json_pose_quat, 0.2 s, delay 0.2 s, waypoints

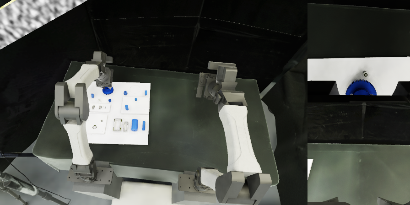R 343 -245 241, 76 1 -65, 0 -100 -1, 73. L 457 261 52, 42 1 -91, 3 -100 0, 29. Camera -118 -25 899, 51 2 -86, 7 -100 3
{"right": {"position": [0.343, -0.245, 0.241], "rotation": [0.006, -0.909, 0.004, -0.417], "gripper": 0.073}, "left": {"position": [0.457, 0.261, 0.052], "rotation": [0.002, -0.976, -0.013, -0.217], "gripper": 0.029}}

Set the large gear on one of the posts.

{"left": {"position": [0.458, 0.261, 0.037], "rotation": [0.001, -0.976, -0.013, -0.220], "gripper": 0.020}}
